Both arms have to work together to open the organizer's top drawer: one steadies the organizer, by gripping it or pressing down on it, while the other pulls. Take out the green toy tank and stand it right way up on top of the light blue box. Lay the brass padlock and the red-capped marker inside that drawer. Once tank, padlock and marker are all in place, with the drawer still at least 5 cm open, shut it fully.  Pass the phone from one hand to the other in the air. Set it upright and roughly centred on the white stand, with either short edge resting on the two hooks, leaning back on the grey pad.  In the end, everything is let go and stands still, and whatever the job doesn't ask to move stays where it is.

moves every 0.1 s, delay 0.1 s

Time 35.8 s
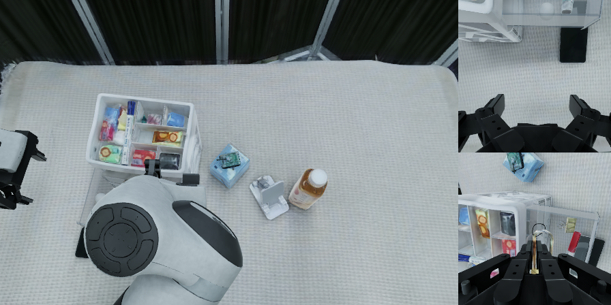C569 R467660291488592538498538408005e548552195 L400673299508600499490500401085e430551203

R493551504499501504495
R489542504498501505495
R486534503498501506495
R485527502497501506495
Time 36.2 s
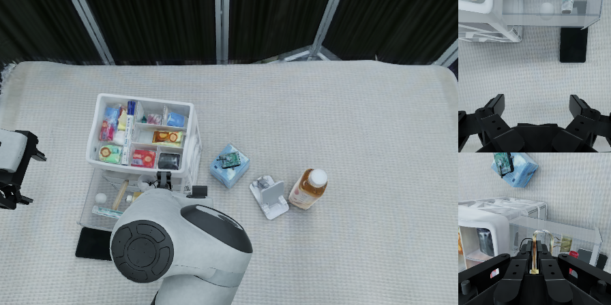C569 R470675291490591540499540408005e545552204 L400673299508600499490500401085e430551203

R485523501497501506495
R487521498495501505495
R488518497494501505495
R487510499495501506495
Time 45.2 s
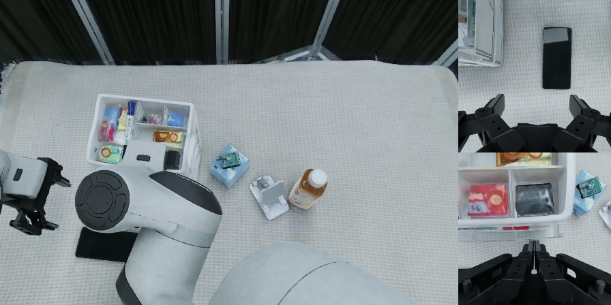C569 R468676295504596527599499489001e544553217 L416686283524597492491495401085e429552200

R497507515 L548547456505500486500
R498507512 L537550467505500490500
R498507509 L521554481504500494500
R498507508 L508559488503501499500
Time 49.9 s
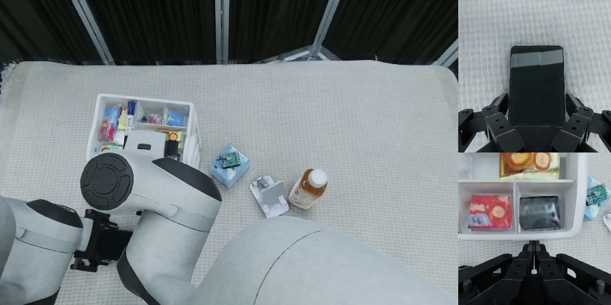C569 R467678299503597526600499491001e543555222 L429719271537593496490500401074e433556239

L500500500500500500460
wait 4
R502496494 L500493500
R503493489 L501486500
R510482478499499502499 L501468500
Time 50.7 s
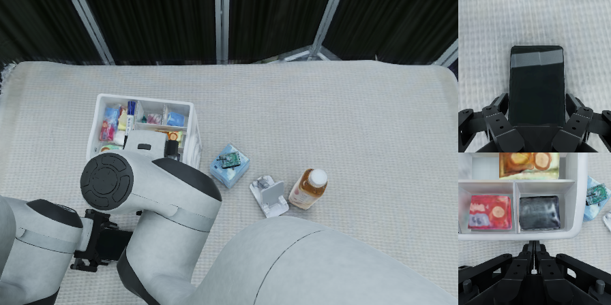C569 R467678299503597526600499491001e544554220 L429719270537593495489499401074e432555235

R517471468498497503499 L501450500
R530460472496492508534 L503427499504499498490
R530463480497491507534 L506437499506498497490
R540458489496487511530 L505427497508499499490e548498381
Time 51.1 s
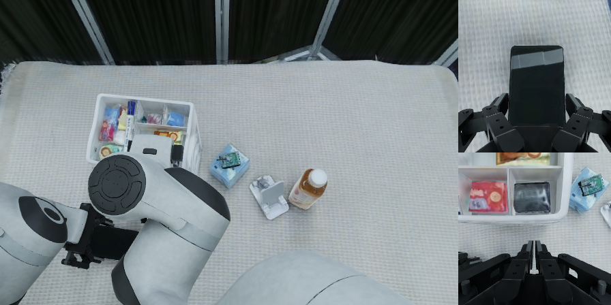C569 R470672293498598521600503494009e547552212 L428709271537592491486496401074e431552222

R546457495493484515522 L503421492510507501490e584515381
R539465496493485514514 L501438489507508503490e582518409
R545459497492482517505 L496430488510513505490e582533400
R547455495490478519500 L495424487514519506490
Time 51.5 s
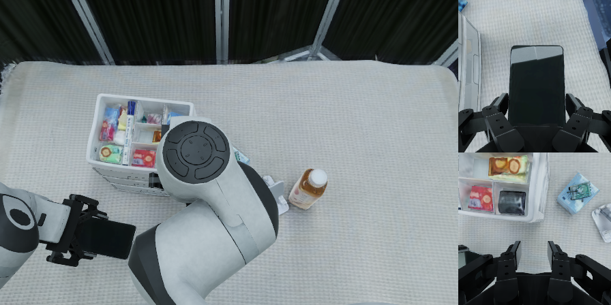C569 R482661294484598514599515505035e556551199 L430690272540592494480502402074e443553196

R551448494487475523500 L497416486517525506490
R553443496487474525500 L502419490519528506490
R551439498487473527500 L507425493520530506490
R541443500488476526500 L517443496520531505490
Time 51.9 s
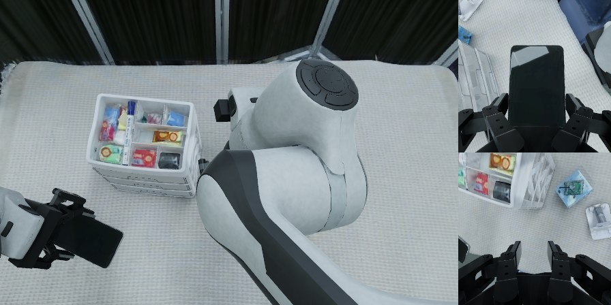C569 R501649294465594495591535523035e567552193 L430668270535594498457514411074e458563173

R532448502490478523500 L525459499520533504490
R519461504493483518500 L534477502519534503490
R509472505495486514500 L538489503518534503490
R499484505497491509500 L542497505518534502490
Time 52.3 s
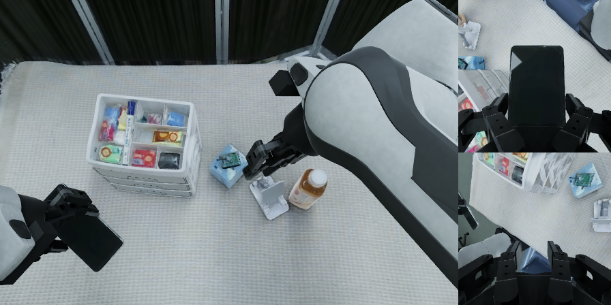C569 R515634293450583477576555534035e573552194 L438655271530595505427527437074e458575157

R493491505498493506500 L543501508519533502490
R491494505499495505500 L544502510519533501490
R491494504499496505500 L544502510520533502490
R492493504499497505500 L543502511520533502490
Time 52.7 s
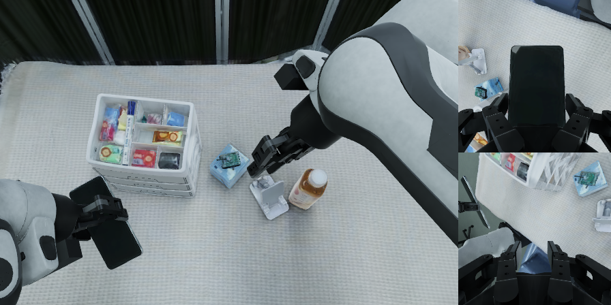C569 R515634294450582474574557535035e572552196 L448655273531595509412532466074e450578150

R493492504500497505500 L543501511520533502490
R495493504500498504500 L542501511520532502490e490506493
R497496503 L540501511519532502490
R498498501 L539501512519532502490e474494502
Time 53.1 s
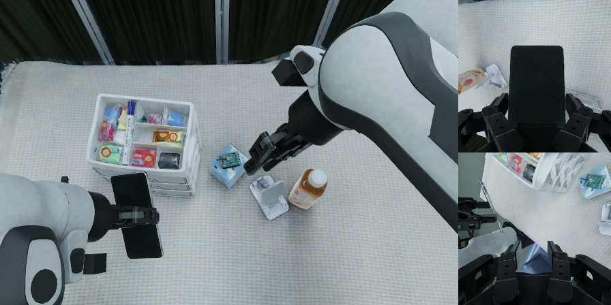C569 R514632294447580473571560537035e572552198 L463656277533593515406532508074e444579149

L540500512519532502490e454485510
L544501511518533501490
L547502511517534500490
L546503511516534500490
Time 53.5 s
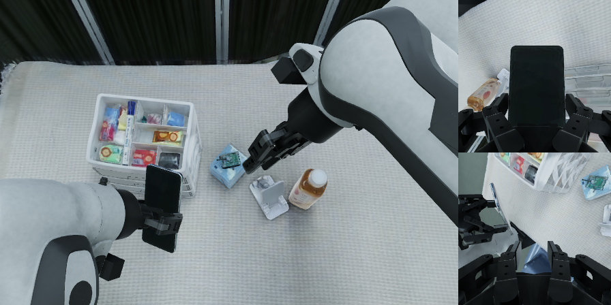C569 R513632295447580472571560537035e571552198 L472655280534591522411524539074e435577151

L546504511516534501490
L547505510515534501490
L546506510515533501490
L541505510514529501490
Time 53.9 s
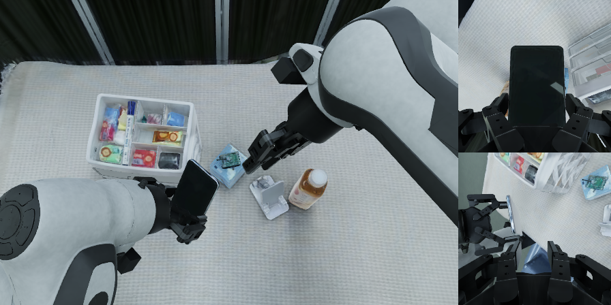C569 R513632295447580472571560537035e571552198 L486656283540588524433511574074e408567170

L536503510512525500490
L527500509509519500490e478491555
L520498509507514500490
L514497508505508499490
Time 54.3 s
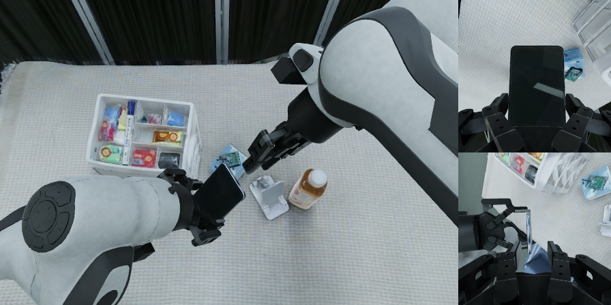C569 R513632295447580472571560537035e571552198 L494657284544587523449503586074e398564185

L509496506503504499490
L507497505502502499490
L506497504
L506497503
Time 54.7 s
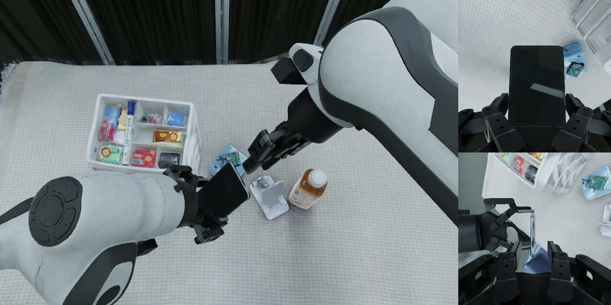C569 R513632295447580472571560537035e571552198 L495657285545587523453501588074e397563189

L506497503
L505498502
L503498501
L501499501
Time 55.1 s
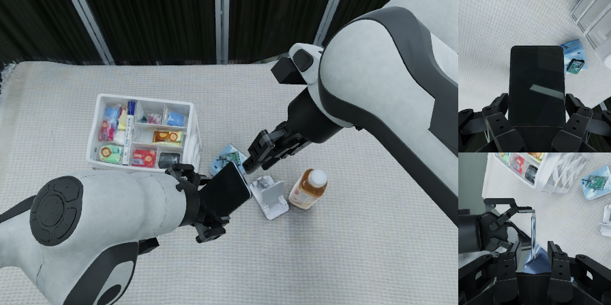C569 R513632295447580472571560537035e571552198 L496657286546586523454500589074e397563190

hold
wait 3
R498505498
R495509497
R489516494499500500500
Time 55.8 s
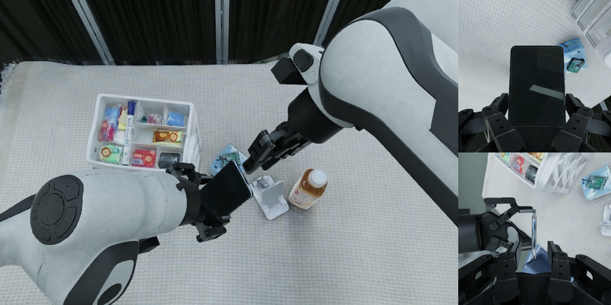C569 R513632294447580472571560537035e571552198 L497656286546586524454500589074e397563191

R484521494
R481524495
R480525496
R483523498
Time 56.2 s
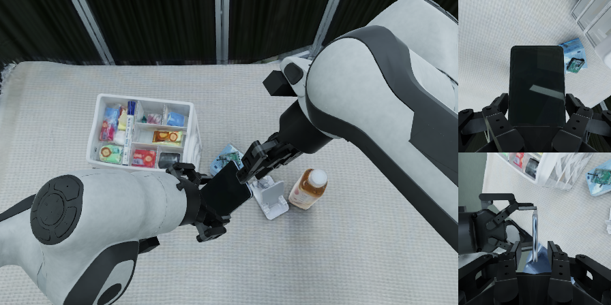C569 R509637291447579470570561536035e571552198 L497656286546586524454500589074e397563191

R485521500
R490515502
R493511505
R495507506
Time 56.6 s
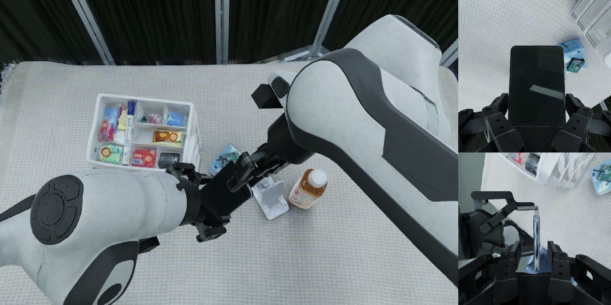C569 R507641289447579470571561536035e571552198 L497656286546586524454500589074e397563191

R495506507
R495506507
R495506507
R496505505
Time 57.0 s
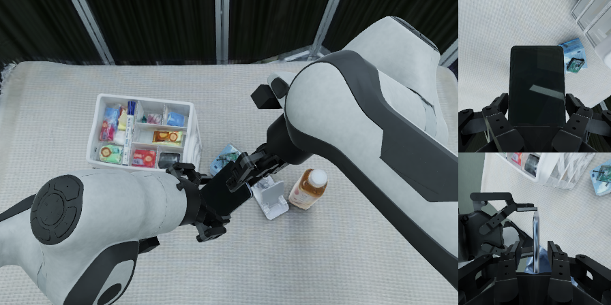C569 R507641290446579471571561536035e571552198 L497656286546586524454500589074e397563191

R497505504
R499503502
hold
hold
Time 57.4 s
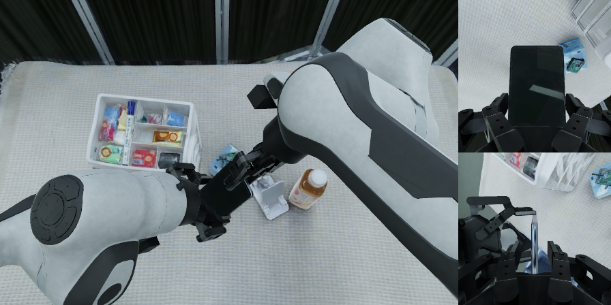C569 R506643290447580472571560536035e570551199 L497656286546586524454500589074e397563191

hold
R501498501
R501498501
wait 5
R501498500500500501465
